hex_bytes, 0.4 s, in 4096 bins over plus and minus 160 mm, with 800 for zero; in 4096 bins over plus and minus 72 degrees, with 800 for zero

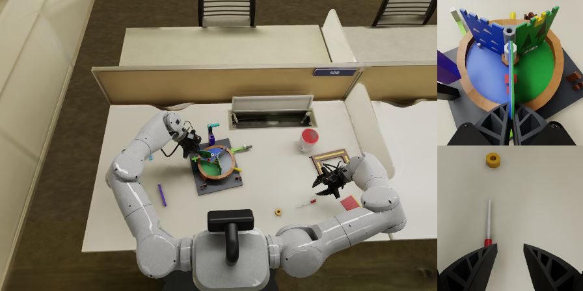R 477 1199 429, -50 86 -12, -30 -4 95, 31. L -81 1161 599, 48 87 -11, -21 0 -98, 4. Camera 1272, 1 87 48, 100 -1 0

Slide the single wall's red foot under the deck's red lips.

7046848548477A47F8A75800800800800800800FFF
